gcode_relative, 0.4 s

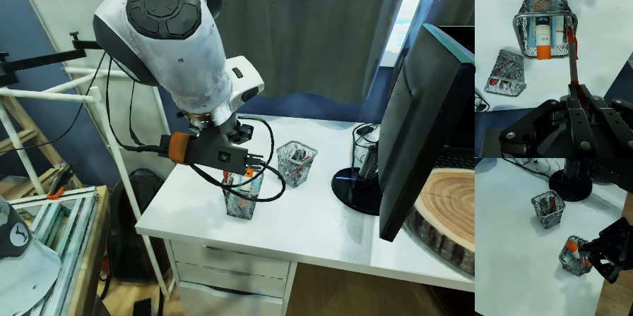R 414 145 221, 29 55 -78, -85 52 5, 10. Camera 308 -313 500, 23 79 -57, 96 -28 0

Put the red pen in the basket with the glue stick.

G91 G1 X0.3 Y0.7 Z-43.3 A-0.2 B-0.2 C0.0 S0.0
